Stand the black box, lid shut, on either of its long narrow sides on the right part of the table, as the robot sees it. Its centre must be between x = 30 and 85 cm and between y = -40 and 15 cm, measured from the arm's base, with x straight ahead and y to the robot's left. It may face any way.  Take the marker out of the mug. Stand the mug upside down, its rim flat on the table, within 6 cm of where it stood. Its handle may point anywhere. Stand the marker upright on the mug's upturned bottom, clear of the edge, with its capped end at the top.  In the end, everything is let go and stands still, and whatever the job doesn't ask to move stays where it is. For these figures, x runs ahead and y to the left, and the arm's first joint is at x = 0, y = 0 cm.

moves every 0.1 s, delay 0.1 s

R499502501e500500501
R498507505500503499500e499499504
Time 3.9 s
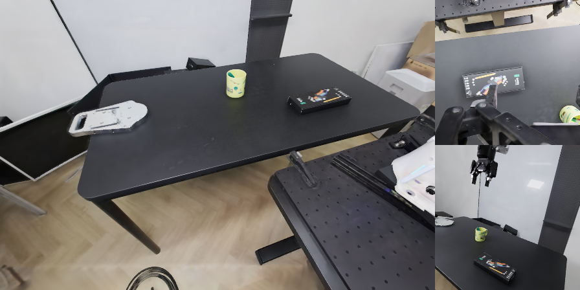C547 R597497390502598480401498484088e631428289

R496515510501507499500e498498508
R493525517502512498500e497497513
R490535522503517497500e495497518
R487544526503521496500e494496523
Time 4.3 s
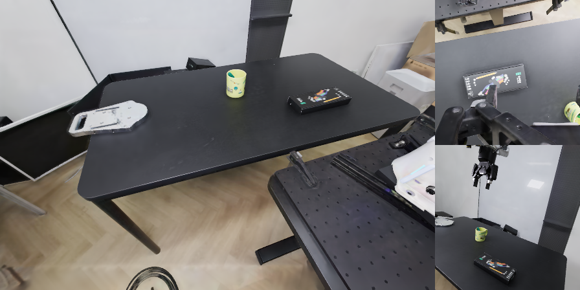C547 R596503394501598481400500493088e630428292

R485552527504524495500e492496527
R484559528504526495500e491497530
R484564527505529494500e490498533
R485568526505531494500e489499535
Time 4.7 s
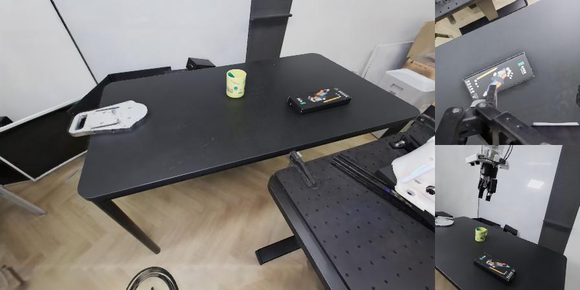C547 R591519402501599484402504519088e627427301

R485571523506532494500e487500536
R486572520506533495500e486501537
R488573516506534495500e486503537
R489572511506534496500e485504537
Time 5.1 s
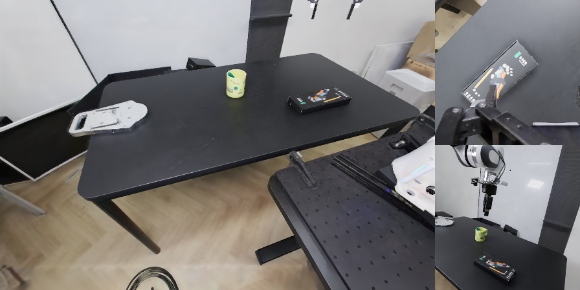C547 R587541408501599489414506551088e623427311

R489570507506533496500e485506536
R490567502506532497500e485507534
R492563499506531498500e485508533
R493558496505530498500e485508530
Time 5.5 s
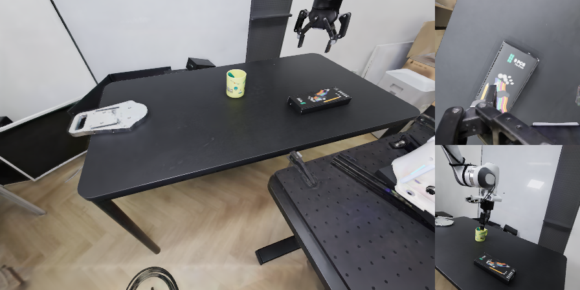C547 R584560409501600494433505574088e620428321

R495552494505528499500e486509528
R495546493504525499500e487509524
R496539492504521500500e489508521
R497531493504518500500e491507517
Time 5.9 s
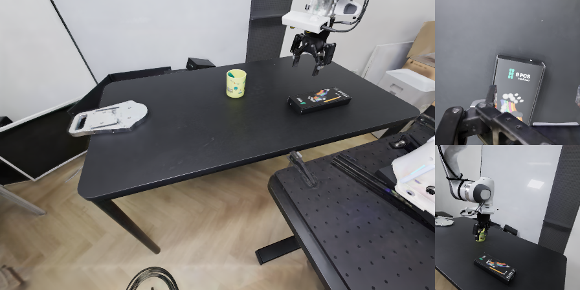C547 R582577407500600497459503591088e615431330

R499523494503514500500e493505512
R499515496503510500500e495503507
R499507498502506500500e497502503
R499502500502503500500
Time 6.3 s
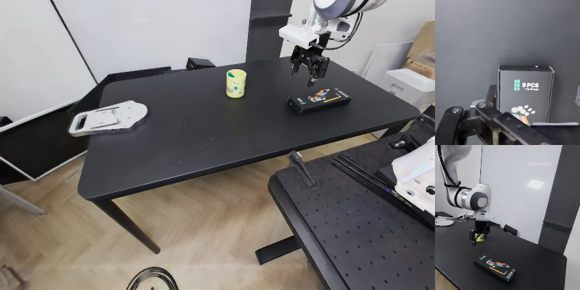C547 R581584405500600499469501595088e613433334

hold
hold
hold
hold
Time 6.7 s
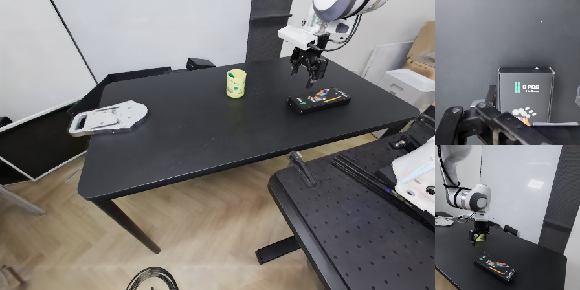C547 R581584405500600499470501595088e613433334

hold
hold
hold
hold
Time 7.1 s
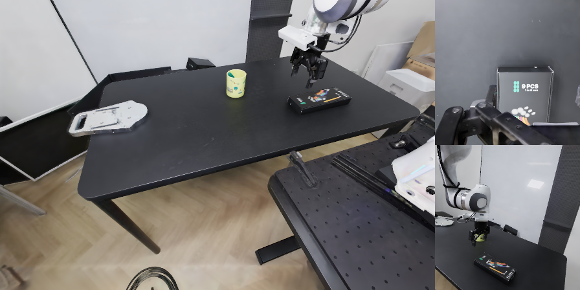C547 R581584406500600500471500596088e613433334

hold
hold
R497507498500500500491
R494516497500500500491
R489530496500500500476
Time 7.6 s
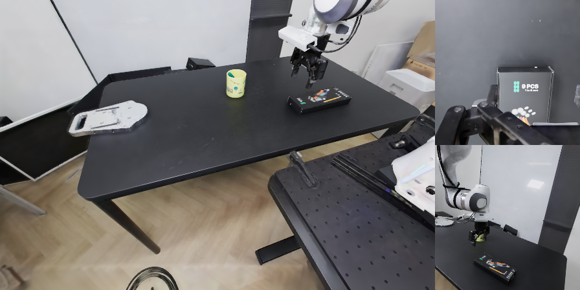C547 R581584405500600501471499596079e612434335

R485542496499500500483
R484544497499500500486
R487548499499500500492
R489549502
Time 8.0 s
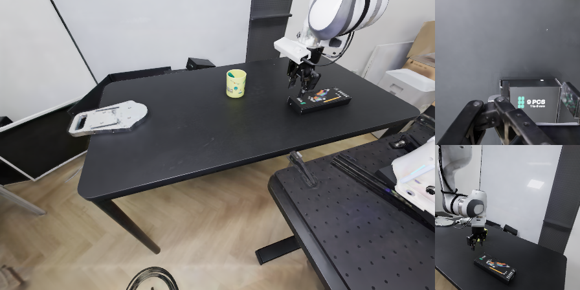C547 R578594403500600501471499596061e608437341

R495547506
R500545508
R507534510
R515523512
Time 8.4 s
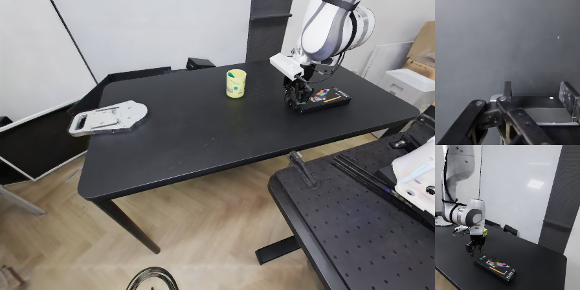C547 R578606402500600501471499596058e604443349

R524513515
R530507517
R538505518499497500500
R544504517499496500500
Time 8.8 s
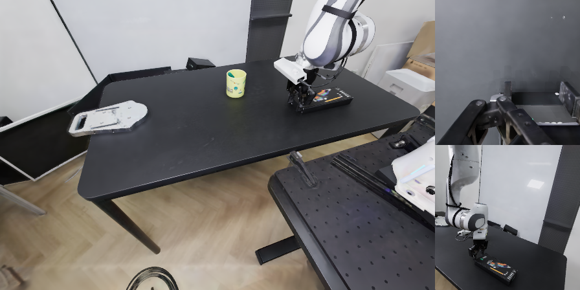C547 R584608405500600501472499596058e605445353

R538504513499496500500
R540505511499495501500
R541505510499494501500
R540505509499494501500
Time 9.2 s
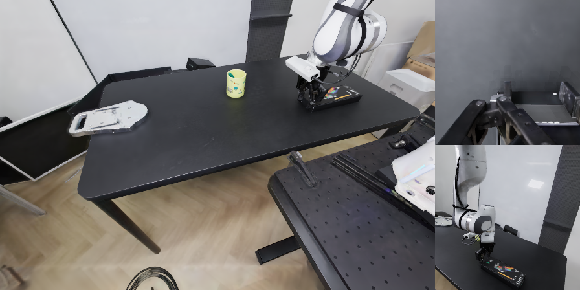C547 R596608409501600501470499595058e611445355

R542505510499493501500
R543504511499493501500
R540505511499493502500
R540505512499494502500
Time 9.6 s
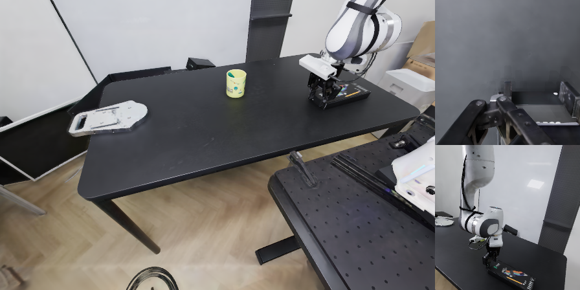C547 R610608412502600501466500594058e617445357

R541505515499493502500
R538505516499494502500
R539506517499493501500
R540506518499493501500
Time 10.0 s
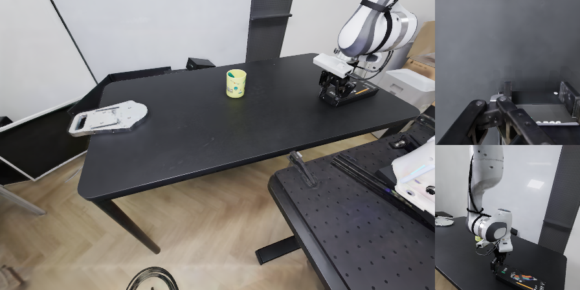C547 R624607416501600502461499592058e626446358

R538507517498494501500
R540507518498494502500
R541507518497493502500
R539506518497493502500
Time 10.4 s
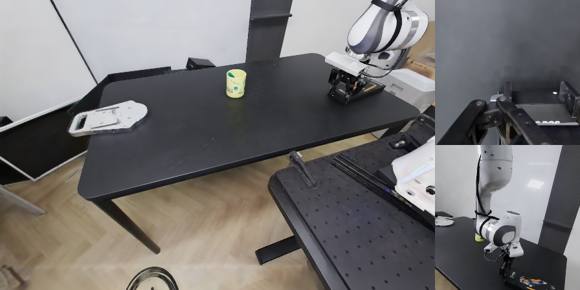C547 R637607420502600503457498590058e632447359

R540506519497493502500
R540507521497493502500
R530507517498495502500
R527507517498495502500
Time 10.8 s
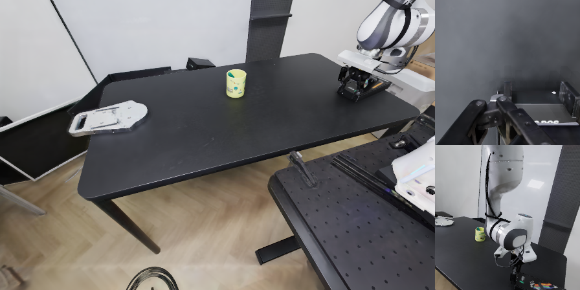C547 R649607425502600502453499588058e638449360

R526508517498495502500
R524507517497496502500
R524507518498497502500
R521507516498498502500
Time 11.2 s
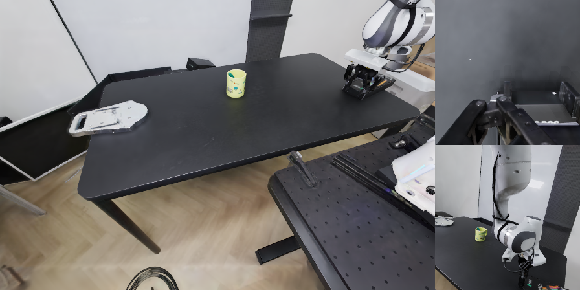C547 R656607428502600502451499587058e642450361

R517507514498498503500
R514507512498498503500
R512506511498498503500
R503496506498498503500
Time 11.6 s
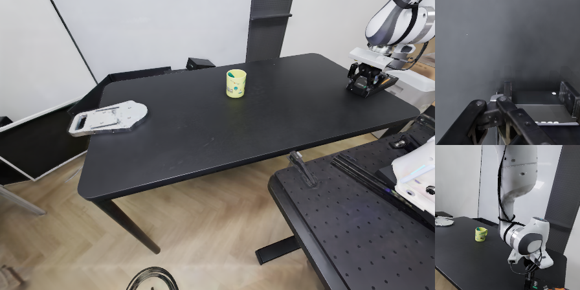C547 R662608432502600502451499587058e645452362

R495486501498498503500
R497465502498498503500
R503445503498498502500
R520437510498498502511
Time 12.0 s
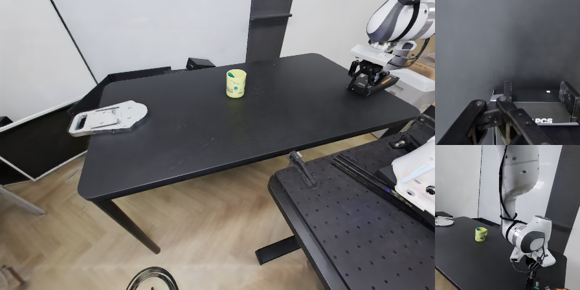C547 R662604433502600502451499587058e645450360

R535438517498499502511
R542448521498499503516
R543459524498499504507
R537470523498499505512
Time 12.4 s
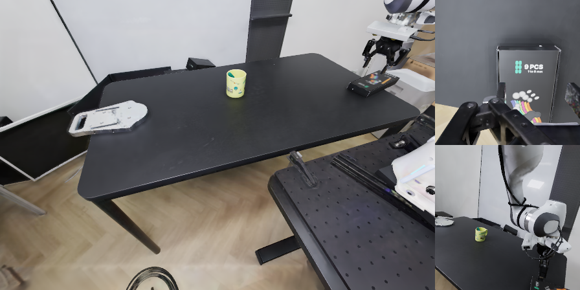C547 R675584439504600502451501587077e645444352

R532476523498498505505
R525482521499498505509
R520487520499498505500
R514493517499498505506
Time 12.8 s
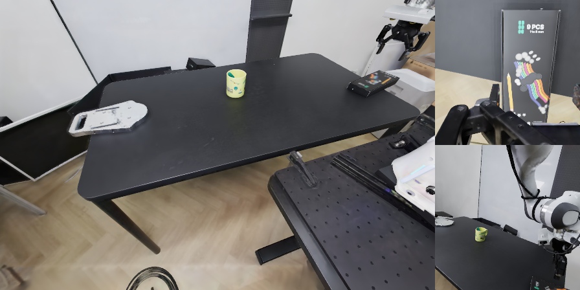C547 R685575444504600502451501587087e648444351

R510496514498498505500
R505500510498499505500
R501503507499499505500
R498504505499499505500
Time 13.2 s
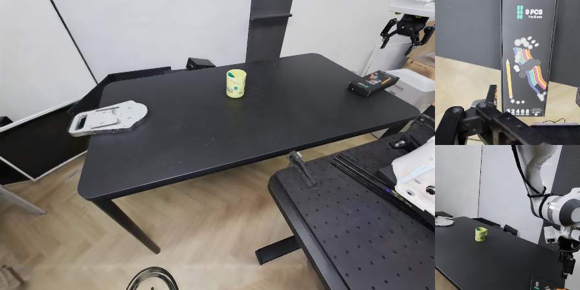C547 R688573446504600501451501587088e649445352

R497505504499498505500
R497504504499498505500
R497504504499498505500
R498503504499499504500
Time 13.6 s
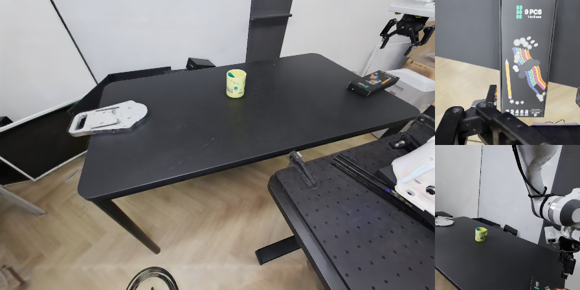C547 R688574447503600501450501587088e649445353

R499503503500499503500
R499502502
hold
hold
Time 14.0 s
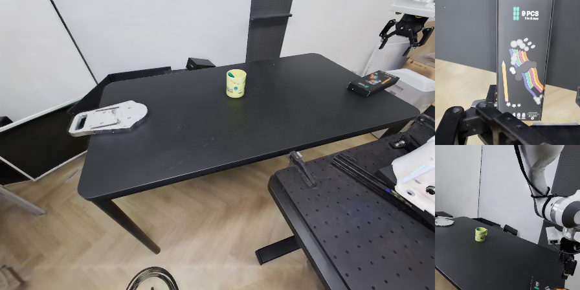C547 R688575448500600501449499586088e651446353

hold
R500498499
R500499498
R500499498
R500499498
R500499498
R500499498
R500499498
R500499498
R500499498
R500499498
R500499498
R500499498
R500499498
R503500498502500502500
R506502498504499504500
R513505498510497508500
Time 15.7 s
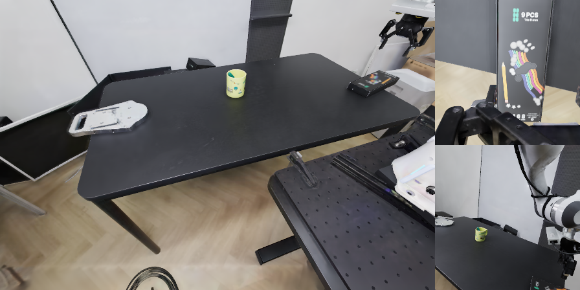C547 R688575447499600501450499586088e651446353

R518508499516495512500
R523510498519494514500
R525511498520494515500
R525513500521494515500
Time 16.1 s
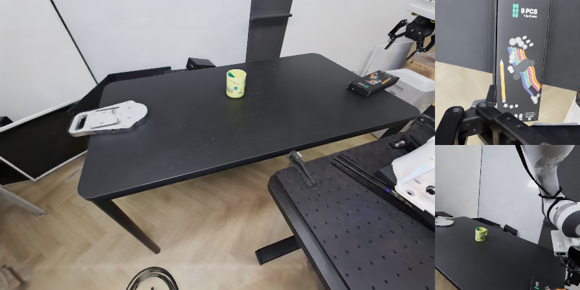C547 R694576445483597516448477582088e659447348

R524515504522494516500
R523516506522494516500
R524517508522494516500
R525516510522494516500
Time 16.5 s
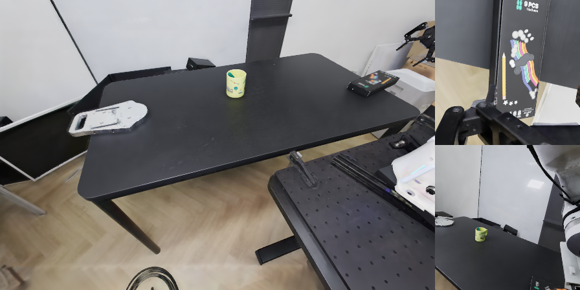C547 R700578442468589532448456573088e670449342

R525514512523493518500
R527513512523494518500
R528513513523494519500
R529513513523495519500
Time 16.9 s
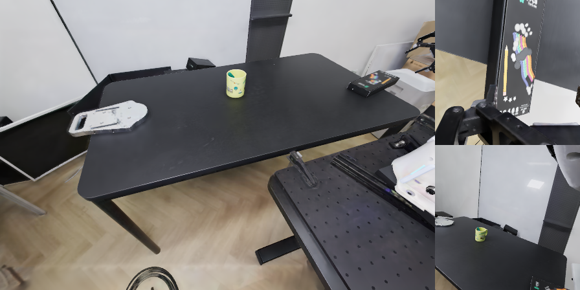C547 R707582440450573547454432557088e685460335

R529513513524495519500
R529513513523495518500
R527513512521496516500
R523511513516498512500
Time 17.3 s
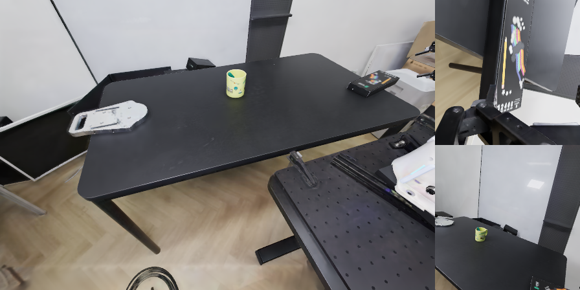C547 R714584439436552556464415539088e696474330

R520511512513499510500
R516509511511499509500
R515508509510498508500
R512508507507499506500
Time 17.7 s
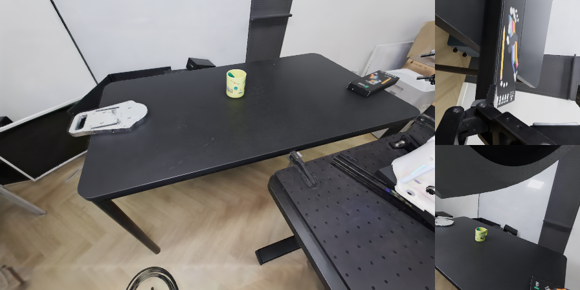C547 R717585440431540560471408528088e702485328

R513510505507499506500
R513510503507499506500
R511510503506499505500
R511511502505499505500
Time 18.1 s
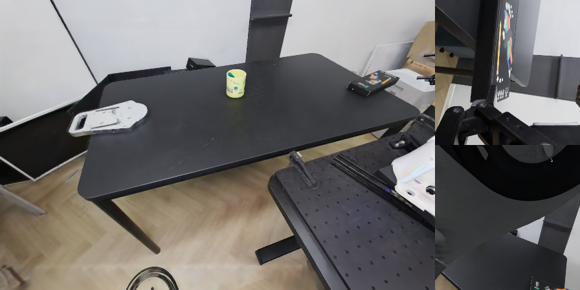C547 R720585441428533561476406522088e703492328

R510512501505499505500
R508512501504499503500
R506512501502500502500
R504511501
